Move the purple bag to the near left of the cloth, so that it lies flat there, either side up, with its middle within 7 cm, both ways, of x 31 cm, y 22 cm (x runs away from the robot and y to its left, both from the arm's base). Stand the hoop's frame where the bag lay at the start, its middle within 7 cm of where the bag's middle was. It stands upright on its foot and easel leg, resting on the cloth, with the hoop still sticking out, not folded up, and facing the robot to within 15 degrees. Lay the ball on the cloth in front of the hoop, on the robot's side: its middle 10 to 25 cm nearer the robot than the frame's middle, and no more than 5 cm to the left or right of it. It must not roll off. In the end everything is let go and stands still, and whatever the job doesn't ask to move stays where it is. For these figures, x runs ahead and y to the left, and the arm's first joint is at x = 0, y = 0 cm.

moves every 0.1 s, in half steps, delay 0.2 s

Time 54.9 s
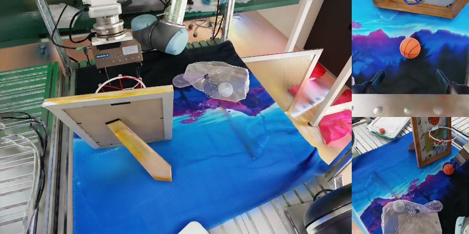C549 R450636411506597475597500526093

hold
hold
hold
hold
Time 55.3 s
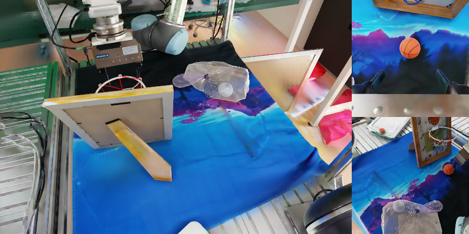C549 R450636411506597475597500526093

hold
hold
hold
hold
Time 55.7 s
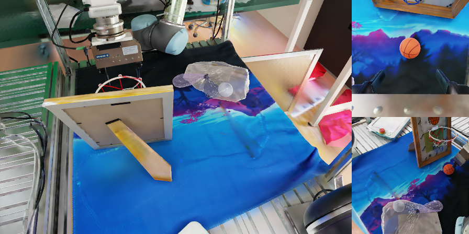C549 R450637411506597475597500526093

hold
hold
hold
hold
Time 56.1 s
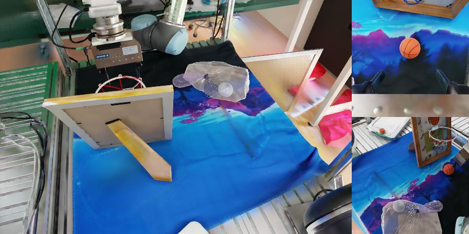C549 R450637411506597475597500526093

done
